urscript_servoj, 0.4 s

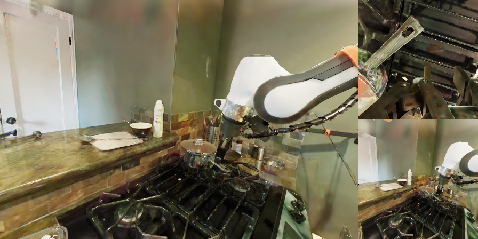R joints 0 -32 3 -156 -9 139 -9, 424 2 210, 27 -10 -96, -28 95 -18, 31. Camera 205 491 439, 64 -75 -19, -75 -66 7
servoj([0.0012, -0.5545, 0.0523, -2.7174, -0.1572, 2.4244, -0.1534])
rq_move(164)

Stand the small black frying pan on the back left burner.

servoj([-0.1493, -0.5133, -0.1032, -2.6357, -0.3503, 2.3963, -0.4260])
rq_move(163)
